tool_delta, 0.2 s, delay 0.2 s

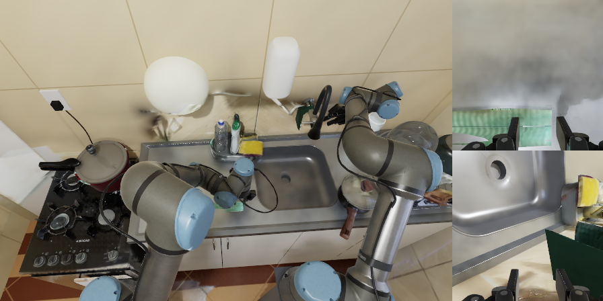R 500 955 842, -69 72 5, -72 -70 5, 40. L 60 1117 485, 0 100 0, 100 0 6, 40. Camera 1146, 0 82 57, 100 0 0

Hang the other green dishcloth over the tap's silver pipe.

R570501445515496499499 L498469418500501500501
